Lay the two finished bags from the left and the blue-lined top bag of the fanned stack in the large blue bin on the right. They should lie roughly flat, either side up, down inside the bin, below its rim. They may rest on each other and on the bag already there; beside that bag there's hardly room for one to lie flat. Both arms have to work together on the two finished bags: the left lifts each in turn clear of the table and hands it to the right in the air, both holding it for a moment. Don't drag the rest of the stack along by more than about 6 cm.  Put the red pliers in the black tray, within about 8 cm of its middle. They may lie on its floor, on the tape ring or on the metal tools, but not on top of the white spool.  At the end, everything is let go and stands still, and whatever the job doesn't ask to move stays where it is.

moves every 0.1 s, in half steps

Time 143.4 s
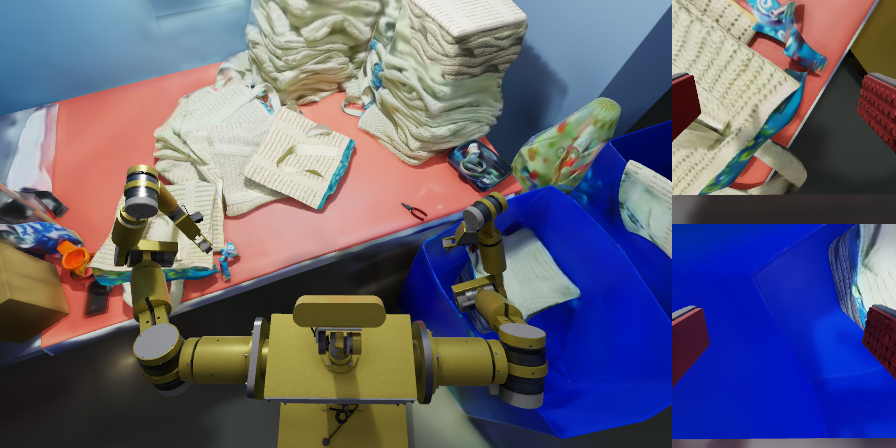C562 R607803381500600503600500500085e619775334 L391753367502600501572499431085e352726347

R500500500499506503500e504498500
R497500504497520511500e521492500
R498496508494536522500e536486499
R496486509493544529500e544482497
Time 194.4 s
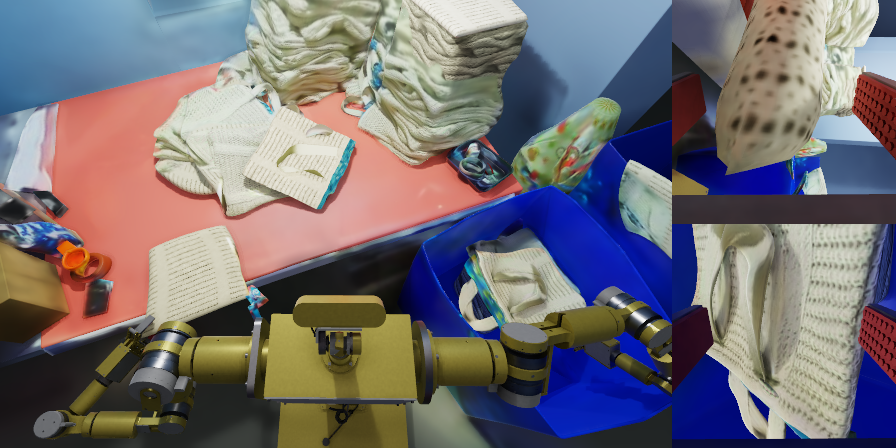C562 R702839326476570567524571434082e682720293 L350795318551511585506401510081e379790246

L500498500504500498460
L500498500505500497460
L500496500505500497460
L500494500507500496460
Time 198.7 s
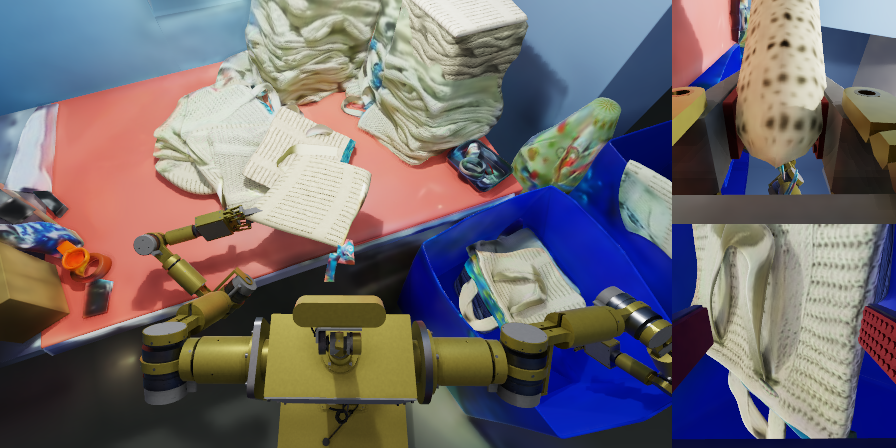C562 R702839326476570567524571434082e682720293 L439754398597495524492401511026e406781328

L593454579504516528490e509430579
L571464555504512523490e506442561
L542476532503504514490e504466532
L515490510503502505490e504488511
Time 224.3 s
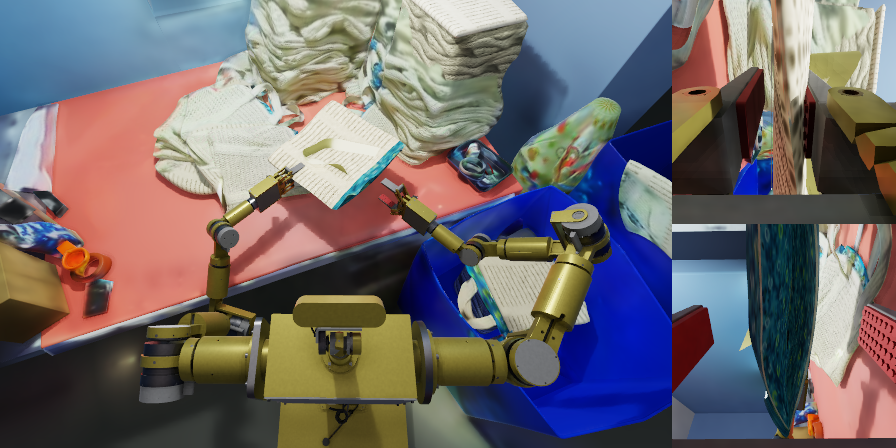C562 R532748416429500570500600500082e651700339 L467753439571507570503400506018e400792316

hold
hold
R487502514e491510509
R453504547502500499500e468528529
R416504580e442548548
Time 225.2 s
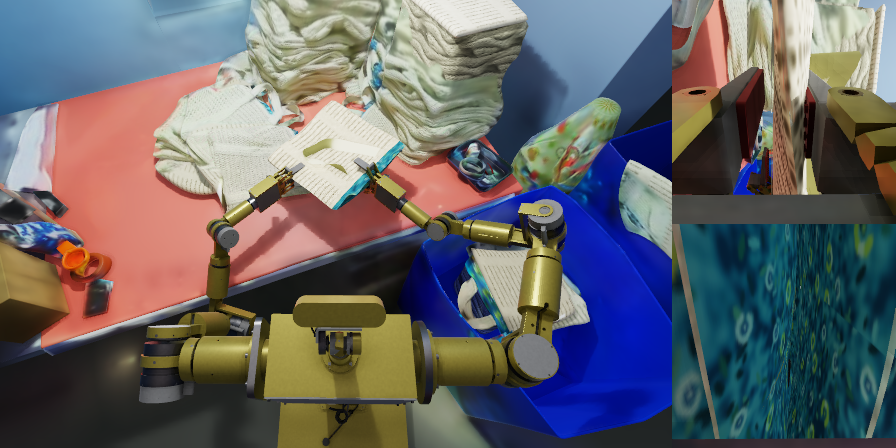C562 R510748438429499570499600500082e635714350 L467753439571507570503400506018e400792316

R496500502
hold
hold
hold
R500500500500500500460
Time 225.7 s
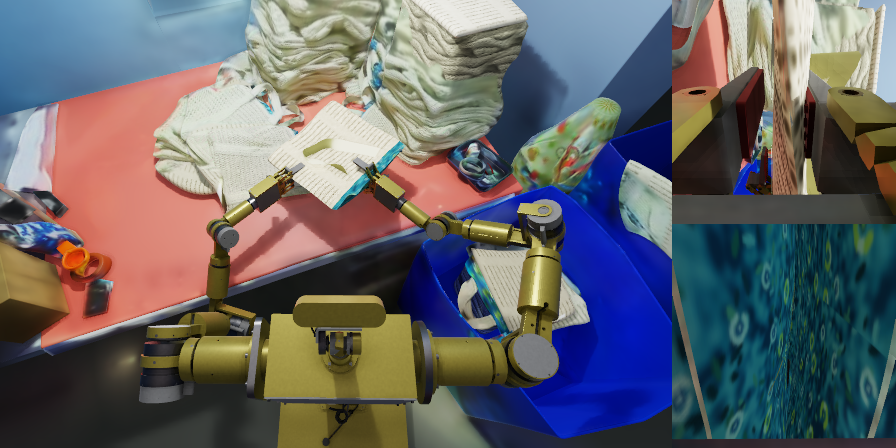C562 R510749438429499570499600500077e634714350 L467753439571507570503400507018e400792316

R500500500500500500460
R500500500500500500460
R500500500502500499460
R500500500502500499460
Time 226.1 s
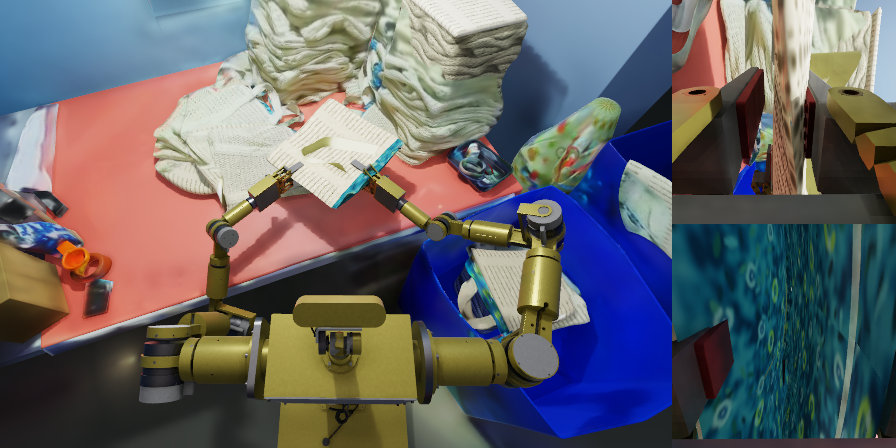C562 R510750438429500570499600499048e635714350 L466752440570506571503400506018e400792316

R500500500501500497460
R500498500501500497460
hold
hold
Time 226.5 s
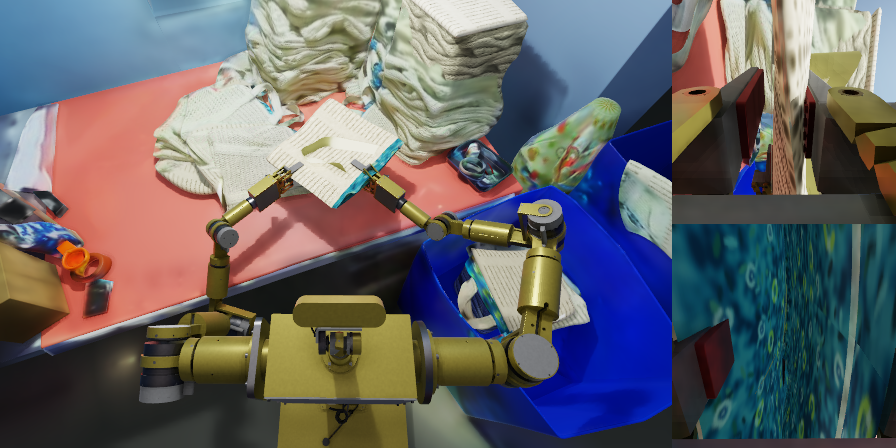C562 R510749438429500570499600499048e635714350 L466752440570506571502400506018e400792316

hold
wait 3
L499500498500500500540
L498500496500502500540
L492500490500504500540
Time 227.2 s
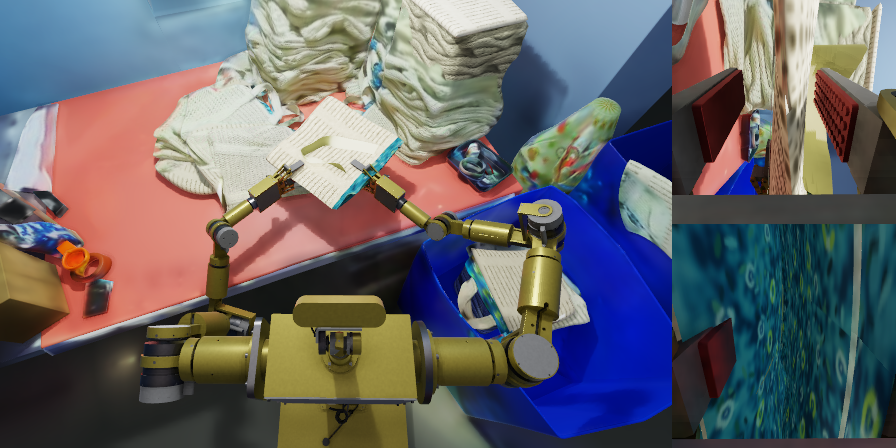C562 R510749438429500570500600500046e635714350 L467752438572506570502400506050e399792316

R500500500499500503460 L483500486500504500540e457500496
R500500500499500503460 L480498484500504500526e452500496
R500502500500500500460 L480502484501504502515
L485502490
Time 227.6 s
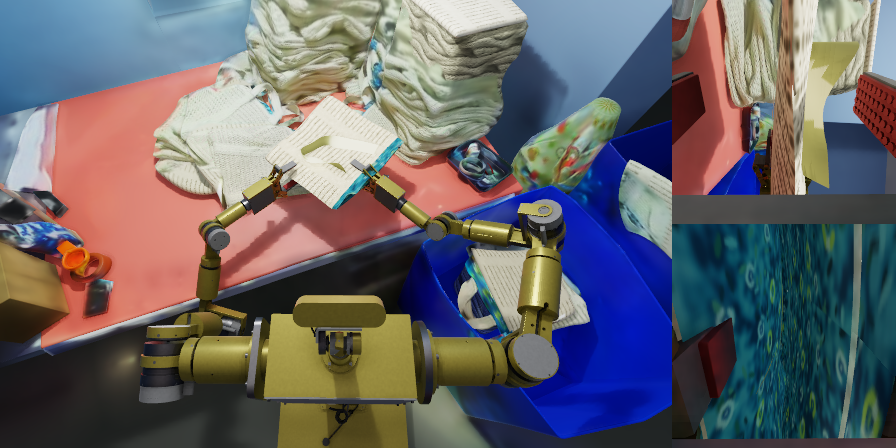C562 R510749438429500570500600500046e635714350 L464751435574505567502400506082e392792315

L488500491500504500500
L487500489
L485500490500502500500
L490498494
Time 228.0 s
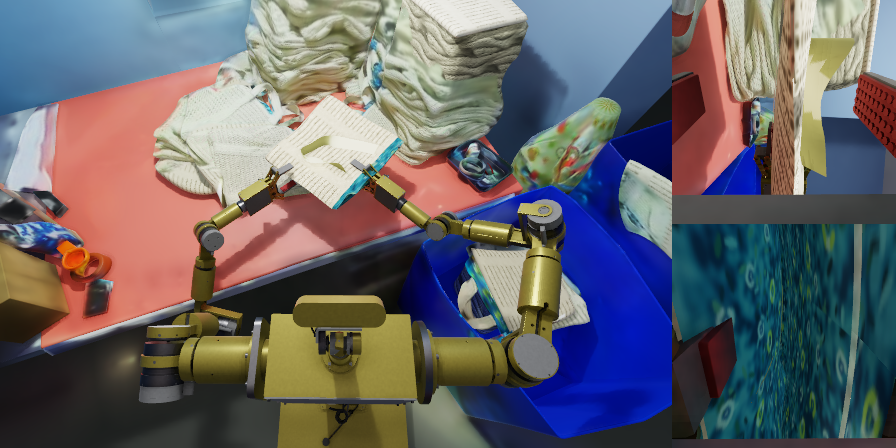C562 R510749438429500570500600500046e635714350 L461751433576505565502400506082e388791314

L490500494500502500500
L491500491
L489498492501502502500
L491498491
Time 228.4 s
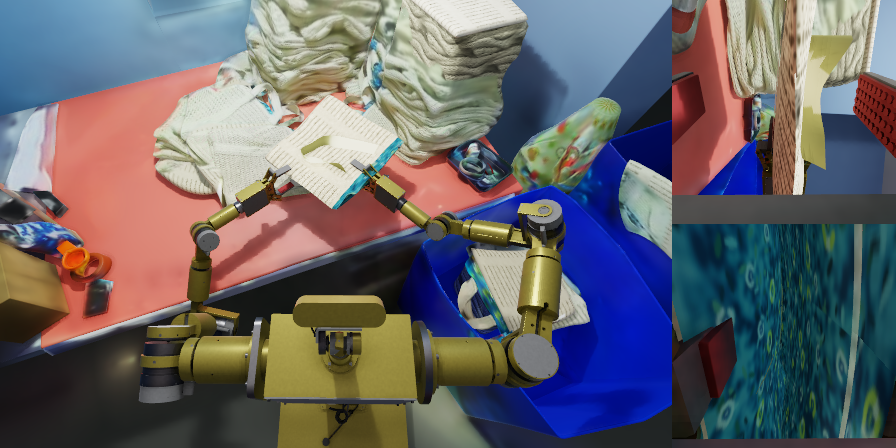C562 R510749438429500570500600500046e635714350 L459751431577505564502400506082e385791314

L493500495500502500500
L493498495
L491498496
L494498497500502500500
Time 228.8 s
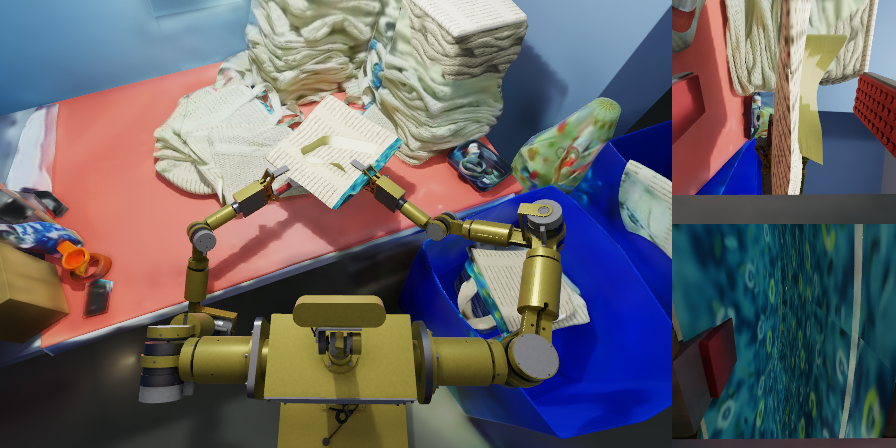C562 R510749438429500570500600500046e635714350 L458750430578505563502400506082e384791314

L494498497
L494498497
L495498496
L496498497501502502500
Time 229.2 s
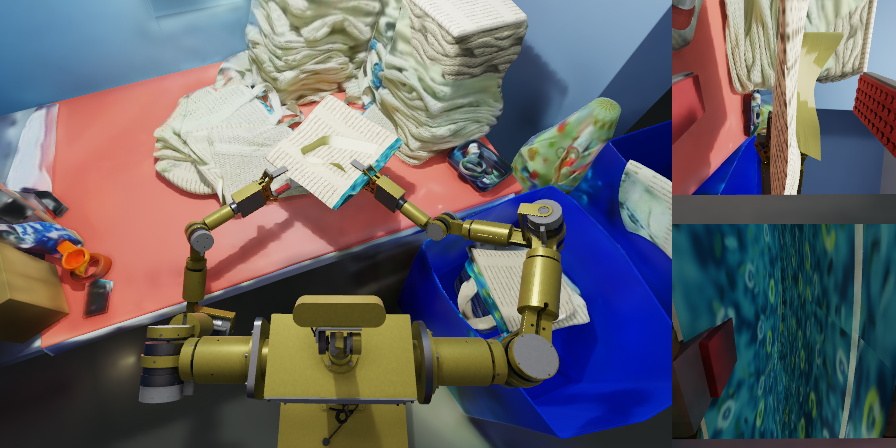C562 R510749438429500570500600500046e635714350 L457750429578505562502400506082e383791314

L495500498
L495490498e507500505
L494484497e509498509
L496488497
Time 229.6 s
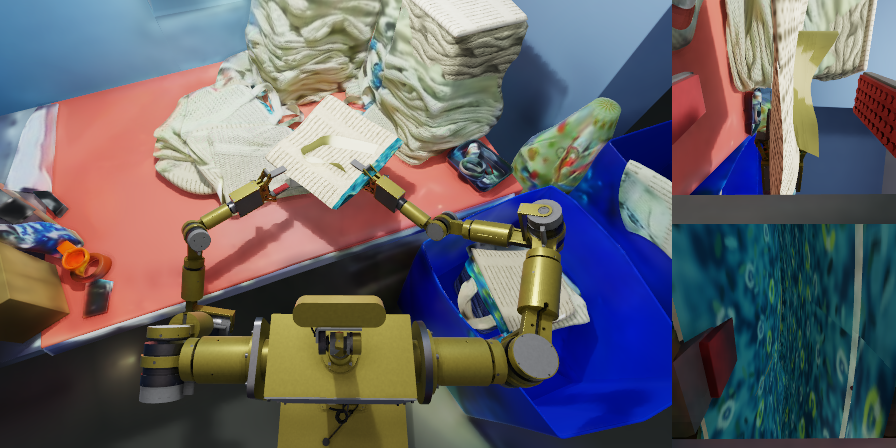C562 R510749438429500570500600500046e635714350 L456749428579506562503400506082e382790314

hold
hold
hold
R522508499502502499490e511502494
R579532491506508499490e545512478
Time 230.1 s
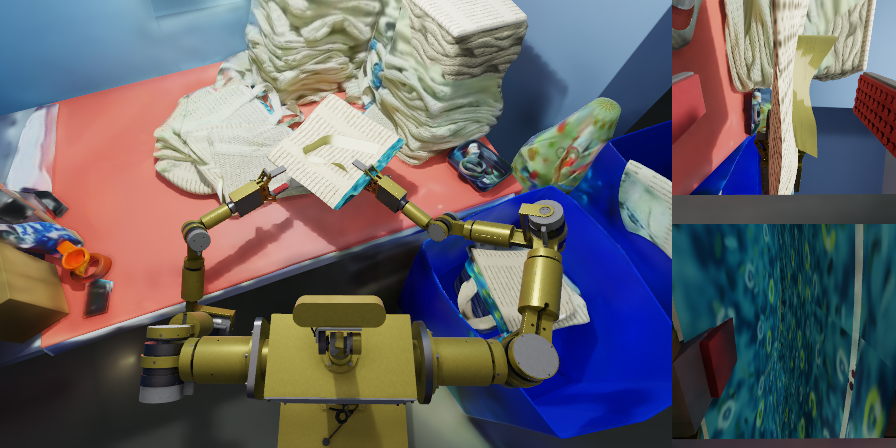C562 R514750437430498571500600502045e638715348 L456748428579506562503400506082e382790314

R646562470511512499490e582524455
R687578434511514499490e607528430
R697578394508512502490e617524409
R684566365506508506490e610518397
